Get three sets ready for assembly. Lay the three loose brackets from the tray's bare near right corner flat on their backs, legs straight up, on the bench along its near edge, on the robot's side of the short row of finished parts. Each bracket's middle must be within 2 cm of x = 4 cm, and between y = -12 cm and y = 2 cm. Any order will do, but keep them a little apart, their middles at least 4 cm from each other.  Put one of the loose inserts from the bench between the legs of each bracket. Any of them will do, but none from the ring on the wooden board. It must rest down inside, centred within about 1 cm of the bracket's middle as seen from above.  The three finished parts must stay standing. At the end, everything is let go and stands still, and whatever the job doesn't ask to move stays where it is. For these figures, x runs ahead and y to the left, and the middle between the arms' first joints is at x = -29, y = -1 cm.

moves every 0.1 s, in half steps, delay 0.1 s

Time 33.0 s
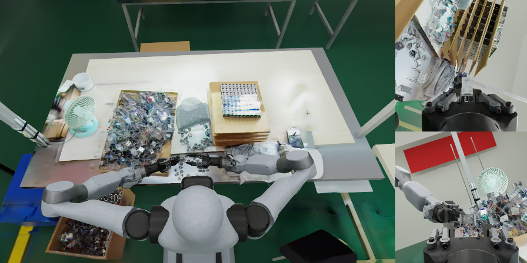C559 R481791380401493508506532594054e614734345 L473789380593504537491406533021e361720305

R502500504 L498504500
hold
hold
R492498502
R482496503502500500500
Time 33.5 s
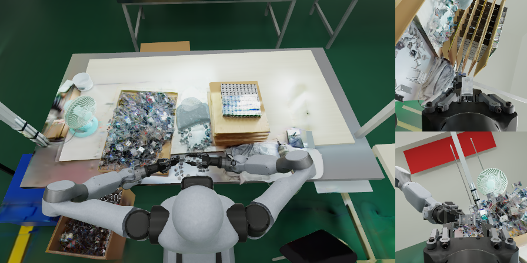C559 R481791381401494509506532594054e613734346 L473790380593504537491406533021e361720306

R472494501
R470494499502496500500
R476494499
R488496501502498498460
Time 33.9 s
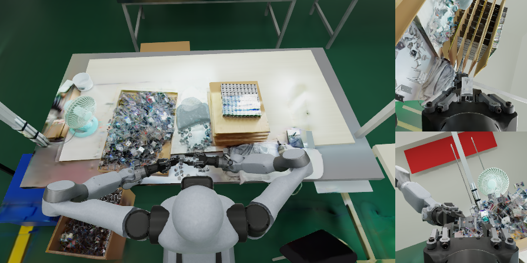C559 R475790380400493507505532595054e611734348 L473790380593504537491406533021e361720306

R496500502502500498460
R498500500500500500460
R500500498500500500468
R500500498500500500468
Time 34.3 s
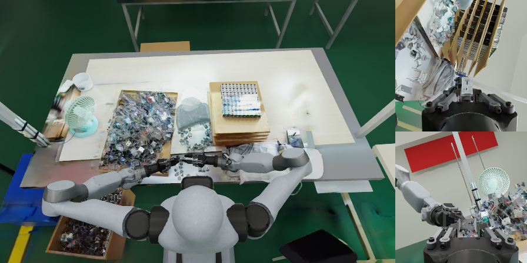C559 R475790381400494507505531595034e611734348 L473790380593504537491406533021e361720306

R500500498500500500468
L500500498500500500514
L500500500500500500513
L500500500500500500511
hold
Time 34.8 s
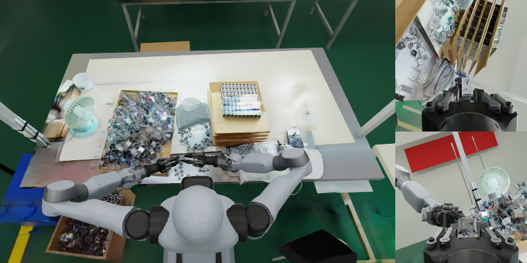C559 R475790381400494507505531595034e611734348 L473790380593505537491406533032e361720306

hold
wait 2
R510502500500500498490 L494500498
R518502499498500496490 L488498495
R524506497497502486490 L482500495502500510500
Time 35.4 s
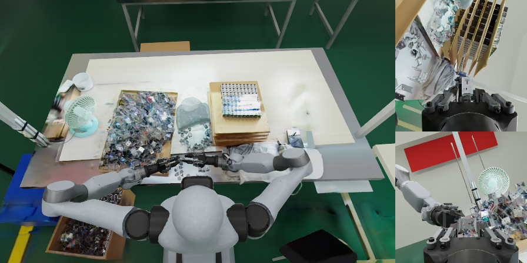C559 R477790381400495508506532595034e612732347 L472790379593504537491406533032e361720303

R522506495495504480490 L482502495501502520500
R520504493495506480490 L484498497503502522500
R519508489495506480490 L486496499505502522500
R517512487495504478490 L486498499503502522500
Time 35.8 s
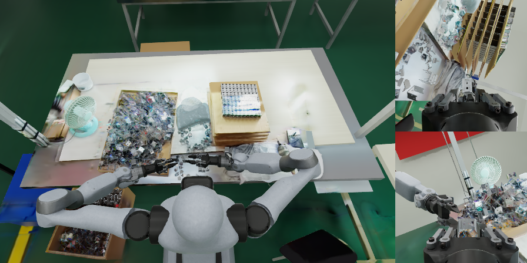C559 R481793380401511512515534593034e617725343 L468792377591520535508406533032e359720294

R517510489495504478490e513458483 L488498501503502522500
R517510489495504480490 L488500501505502522500
R517512487495504480490 L488500501505504522500
R515514489495506478490 L488502501505504522500
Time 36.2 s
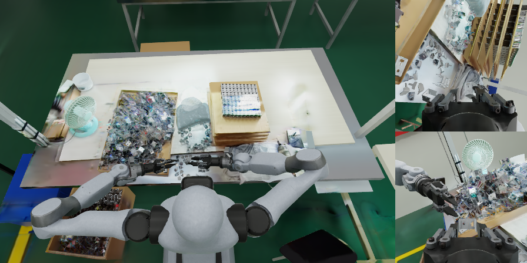C559 R485796378405527514523534591034e620718339 L465794377587535534525408531032e359722286

R515512489495506478490 L490502504505502522500
R515512487495504480490 L490504504503502522500
R515512487493504480490 L490502504503502522500
R515514489493506478490 L488504503505502522500
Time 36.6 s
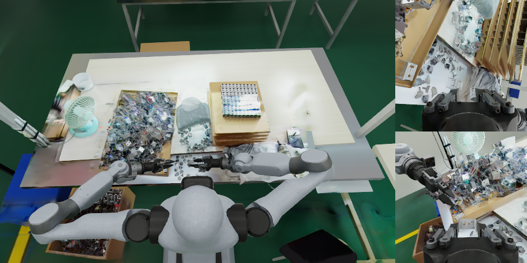C559 R488799376411543517533533589034e621713336 L463797377581549532541414529032e359723282

R515512489495506480490 L490504502505502522500
R515512487495504480490 L490506502503502522500
R517514487493504478490 L490504502503504522500
R515512489495504478490 L490506502503504522500
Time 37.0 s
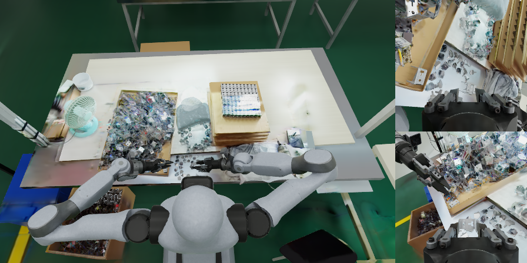C559 R492802374420557518542531586034e622709335 L460799376572562532555421527032e359723282

R513512487495504480490 L492506504505504522500
R513514487495504480490 L492506502505504524500
R515514487495504478490 L490506502503504524500
R513512487495504478490 L492504502503504522500
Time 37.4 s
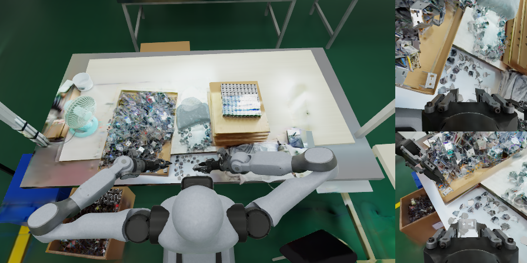C559 R496806372431570519550526583034e620704336 L457802376561573531569432525032e359722284

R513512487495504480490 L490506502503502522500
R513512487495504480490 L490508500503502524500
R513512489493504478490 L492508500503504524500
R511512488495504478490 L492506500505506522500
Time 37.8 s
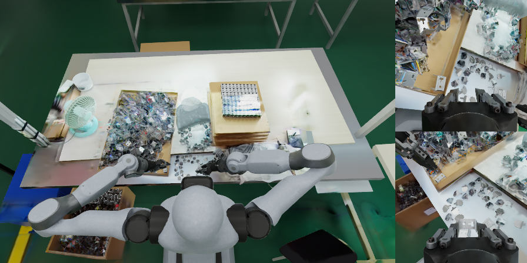C559 R499809370444581518557522579034e616700339 L455804376548582531580444523032e359719289

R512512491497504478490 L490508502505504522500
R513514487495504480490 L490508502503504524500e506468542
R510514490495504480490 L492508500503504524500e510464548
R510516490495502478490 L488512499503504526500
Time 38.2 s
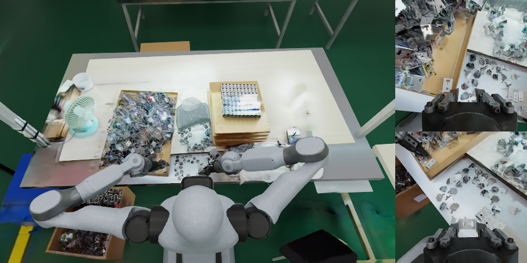C559 R503812368458589517563515576034e609695345 L452806376534588532589458520032e360714297

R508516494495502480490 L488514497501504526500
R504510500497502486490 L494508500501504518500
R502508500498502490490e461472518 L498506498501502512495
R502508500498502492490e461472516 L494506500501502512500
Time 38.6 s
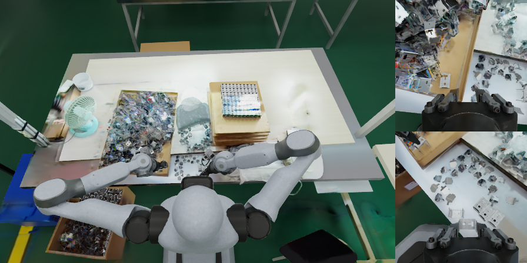C559 R504815367468594515566510575034e601692350 L450808376522592533594471518031e363709306

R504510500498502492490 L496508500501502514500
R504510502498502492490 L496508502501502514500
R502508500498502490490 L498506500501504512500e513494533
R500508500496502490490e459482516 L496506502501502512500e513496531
